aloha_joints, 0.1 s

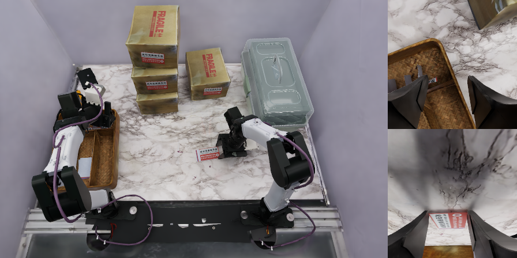R joints 23 101 58 -45 -8 102, 261 -129 12, -3 15 -99, -98 -19 0, 52. L joints 18 76 52 -20 27 19, 348 352 140, 74 -23 -63, -24 -97 7, 54. Camera -133 -19 982, 46 1 -89, 4 -100 1
[0.314, 1.327, 0.913, -0.355, 0.479, 0.325, 0.66, 0.404, 1.767, 1.012, -0.779, -0.137, 1.788, 0.63]

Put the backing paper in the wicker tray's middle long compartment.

[0.271, 1.235, 0.815, -0.338, 0.618, 0.270, 0.66, 0.410, 1.723, 1.056, -0.861, -0.126, 1.786, 0.56]
